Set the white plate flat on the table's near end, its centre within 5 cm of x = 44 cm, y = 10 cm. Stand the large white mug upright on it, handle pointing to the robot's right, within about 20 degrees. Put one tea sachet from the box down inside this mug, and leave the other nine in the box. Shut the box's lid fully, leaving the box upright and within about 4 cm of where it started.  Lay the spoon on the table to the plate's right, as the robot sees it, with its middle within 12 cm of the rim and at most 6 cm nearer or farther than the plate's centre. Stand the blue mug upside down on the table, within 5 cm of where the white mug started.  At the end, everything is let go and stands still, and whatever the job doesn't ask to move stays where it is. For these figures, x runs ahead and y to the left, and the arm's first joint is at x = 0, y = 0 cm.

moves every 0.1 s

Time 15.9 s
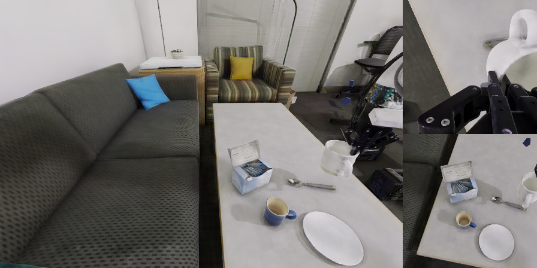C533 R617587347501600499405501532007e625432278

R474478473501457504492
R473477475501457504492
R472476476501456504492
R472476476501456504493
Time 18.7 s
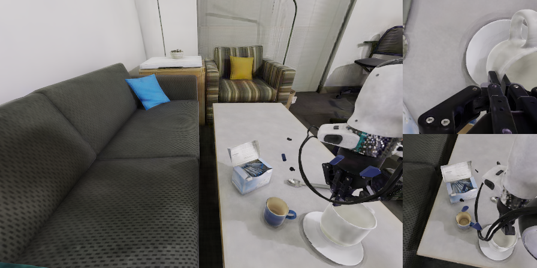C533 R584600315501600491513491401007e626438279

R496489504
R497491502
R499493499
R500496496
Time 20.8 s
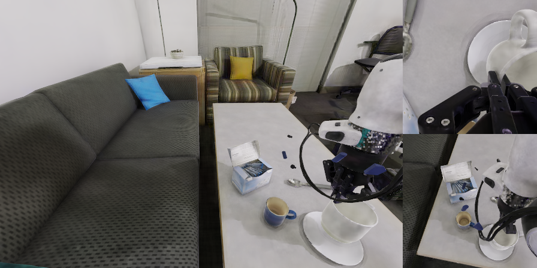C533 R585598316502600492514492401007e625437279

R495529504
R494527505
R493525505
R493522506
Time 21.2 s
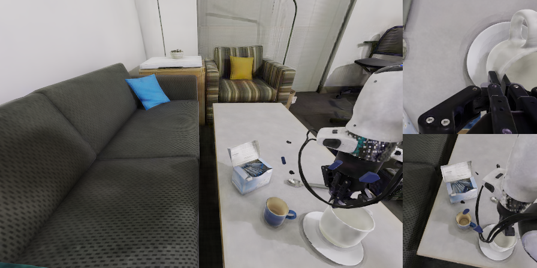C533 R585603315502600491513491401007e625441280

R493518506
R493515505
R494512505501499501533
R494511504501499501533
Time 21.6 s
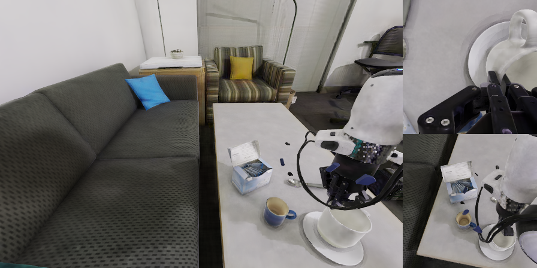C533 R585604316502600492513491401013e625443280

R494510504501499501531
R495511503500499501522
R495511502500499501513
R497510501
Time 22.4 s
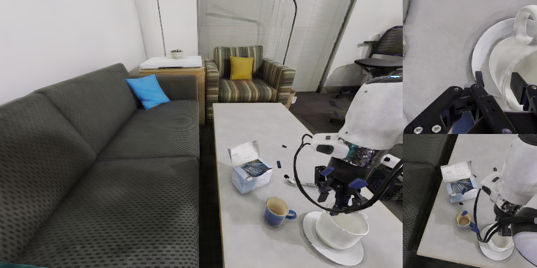C533 R583608316501600492514492401040e624446280

R500497500
R500497500
R500497499
R500498499
R500498499
R500498499
R500498499
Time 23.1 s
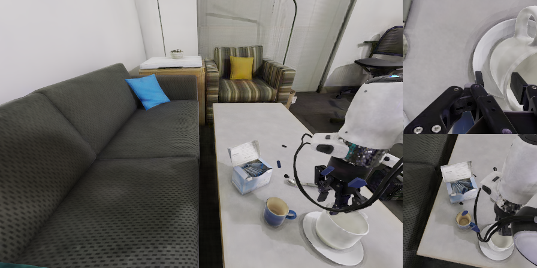C533 R584608317501600492514492401040e624446280

R500498499
R501487497
R501477496
R502463494
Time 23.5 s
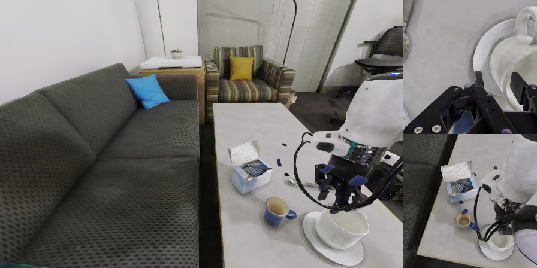C533 R583606317501600493514493401040e624444280

R502452491
R510446503500504500500
R518444516500507499500
R528458540502513499500
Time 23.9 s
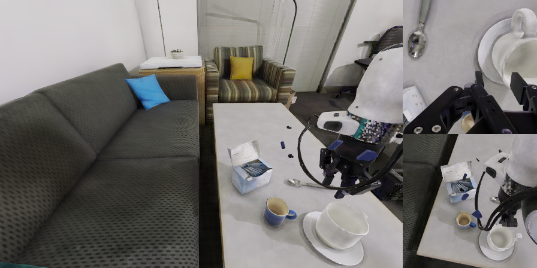C533 R585592322500600495510495401040e627434278

R534473559502516499500
R535493570503519499500
R533508577504521500500
R522540562502516500500
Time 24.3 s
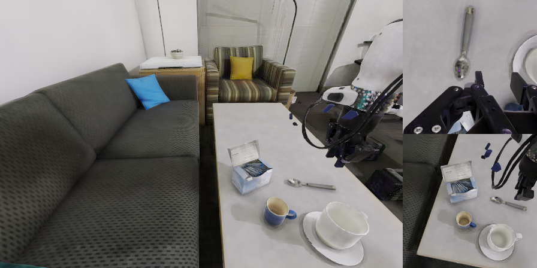C533 R595585340500600499493499400040e631432277

R514569546501510501500
R505585525499505501500
R502589513499503500500
R500573508
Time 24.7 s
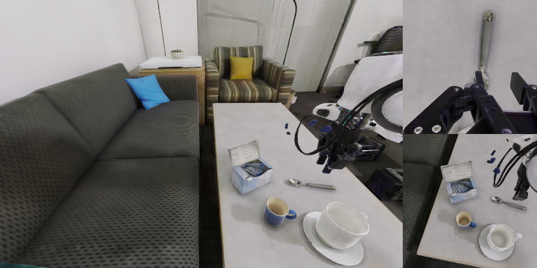C533 R598604349499600499485499401040e631452280

R499555509
R500533511
R502518511
R503510508
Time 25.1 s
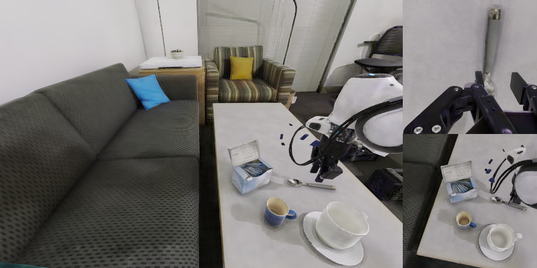C533 R597614350499600500485500401040e629463280

R504507505
R503506501
R502506499
R501504498
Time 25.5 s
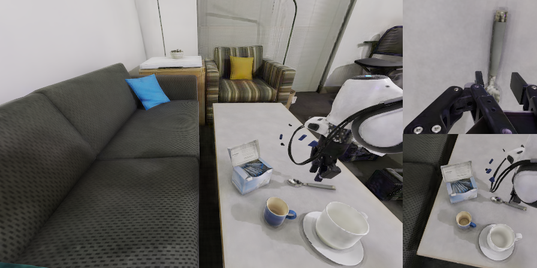C533 R598615352500600500484500401040e629464280

R500502498
hold
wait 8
R502505497500501500500
R504512495500502500500
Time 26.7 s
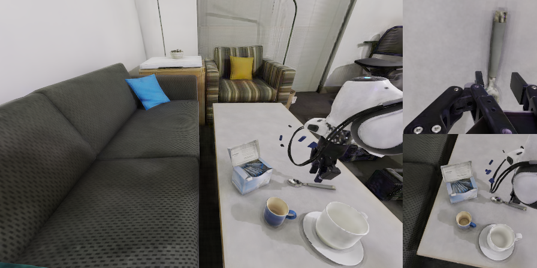C533 R598616351500600500484500401040e628465280

R505518495
R503522496500503501500
R500524499
R499524502
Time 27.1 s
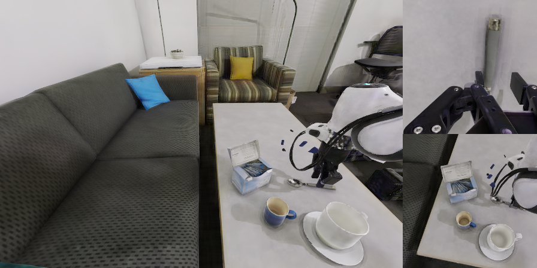C533 R600620349500600498482498402040e628468279

R498523504
R498522505
R498517505
R498512505e492514497
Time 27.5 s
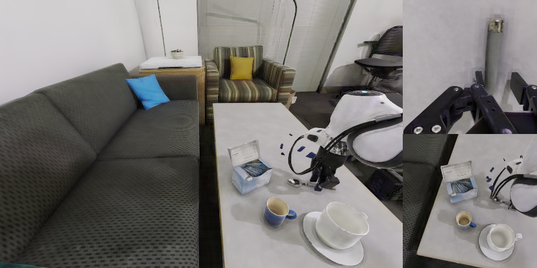C533 R600625349500600498481498402040e628473278

R498508505e493510498
R498506505
R498505505
R499505503
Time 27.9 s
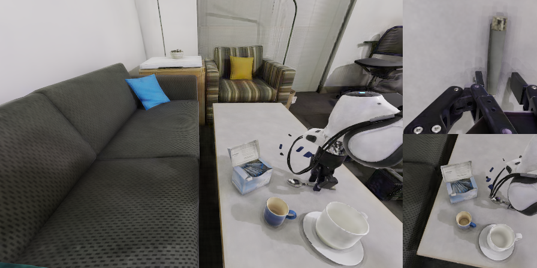C533 R599625349500600498481498402040e626474278

R500505502502500500460
R500504502502500500460
R499502501501500500463
R498501501500500500473
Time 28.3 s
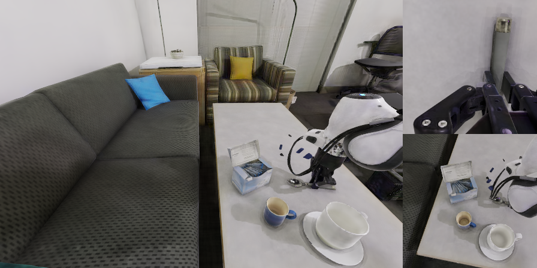C533 R600626350500600500482500402015e626475278

R498500499500500500483
R499500498500500500486
R499500498500500500486
R499500498500500500486
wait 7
R499489498
R500478497
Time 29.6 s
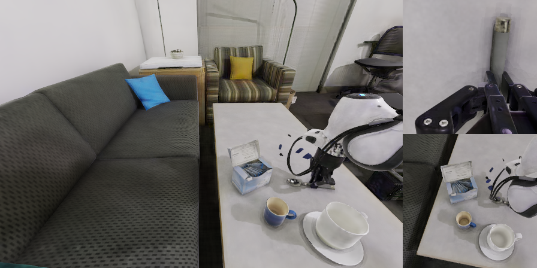C533 R599626350500600500482500402013e626475278

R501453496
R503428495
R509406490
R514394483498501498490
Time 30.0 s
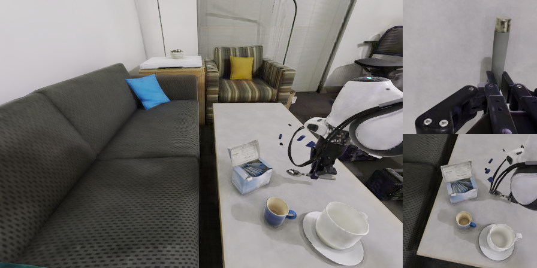C533 R597612353499600503482502402011e627461280

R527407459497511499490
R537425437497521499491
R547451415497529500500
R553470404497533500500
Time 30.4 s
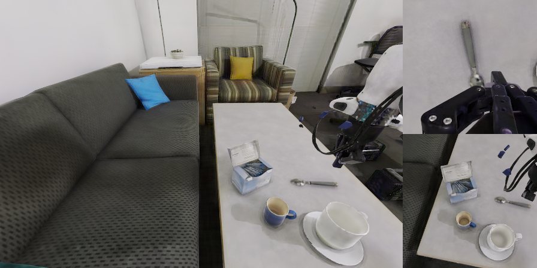C533 R606595341499600502463502407000e630439279

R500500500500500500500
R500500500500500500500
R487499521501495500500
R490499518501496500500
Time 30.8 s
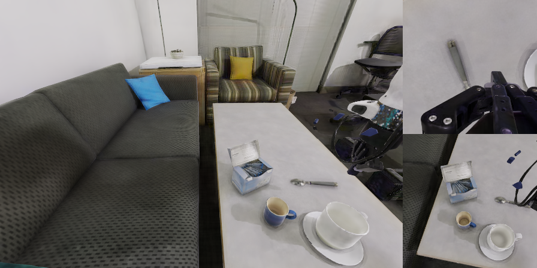C533 R609594336499600503457502410000e631435278

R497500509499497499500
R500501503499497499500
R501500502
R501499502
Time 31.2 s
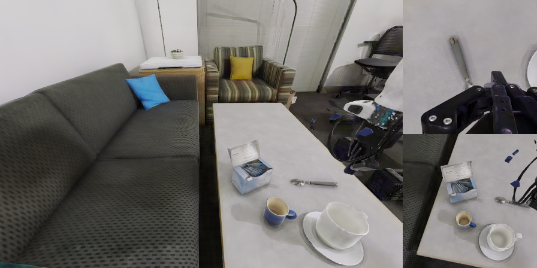C533 R608595337499600503458502409000e631436279

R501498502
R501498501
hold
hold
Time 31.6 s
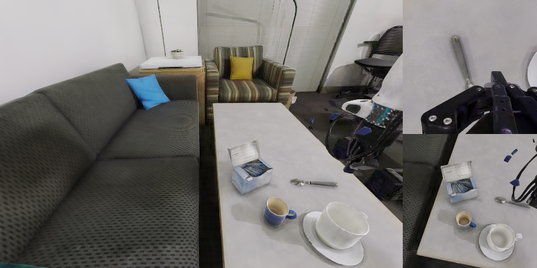C533 R608595338500600502460502409000e631436279

hold
hold
hold
R498500499
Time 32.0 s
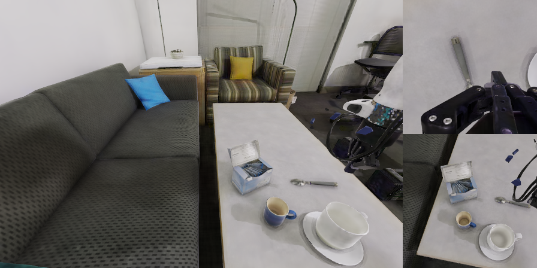C533 R609595338499600502460502409000e632436278

hold
hold
hold
hold
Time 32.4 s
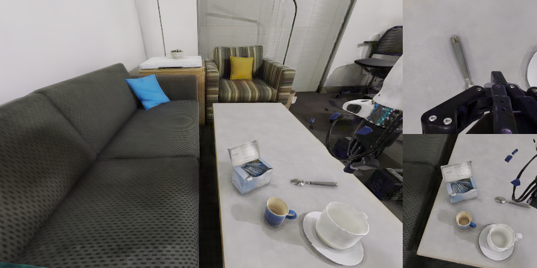C533 R608595338499600502460502409000e632436278

R498507506499496500540
R495513512499492500540
R489529527499483500537
R485542541499476500528
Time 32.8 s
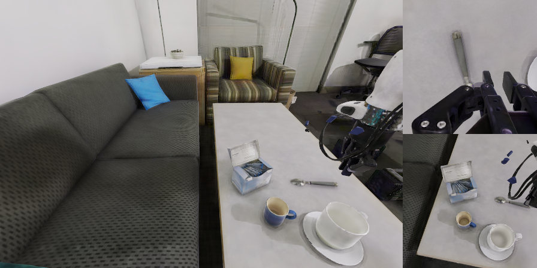C533 R607596339500600501467501406021e632439279

R484550544499476500519
R486554544500479500510
R491549532501487500500
R495542523501493500500
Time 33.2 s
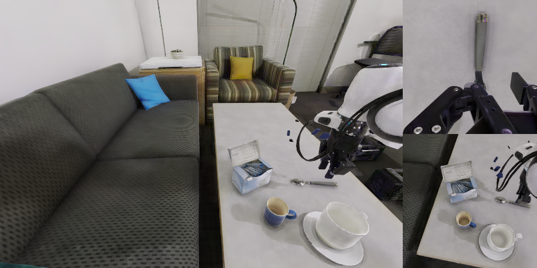C533 R603610350499600498489498401040e632457280

R498529515501497500500
R498517511
R498508509
R498503508
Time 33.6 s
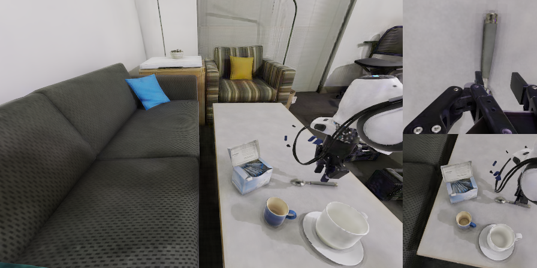C533 R603615352499600499491499400040e631464280

R497501506
R497502504
R497502503
R498503501
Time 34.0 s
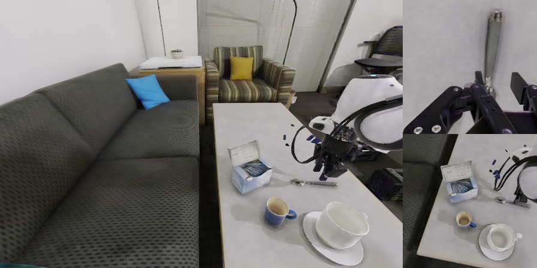C533 R602615353499600499491499400040e631465280

R499502500
hold
hold
R502499500
R502499500
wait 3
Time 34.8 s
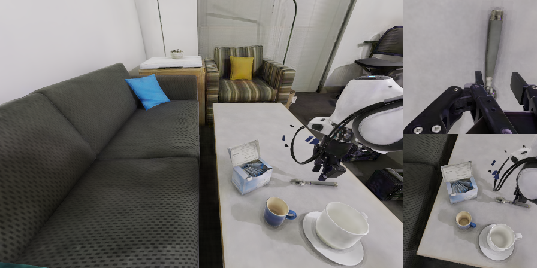C533 R602616353500600499491499400040e630466280

hold
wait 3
R505505500501501500500
R510511499501503499500
R511516499501503499500
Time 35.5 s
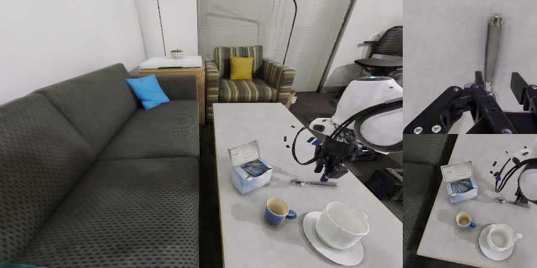C533 R604616352501600499491499400040e630466279

R508521500501504500500
R503523502501504501500
R499525503502503501500
R497524504502503502500
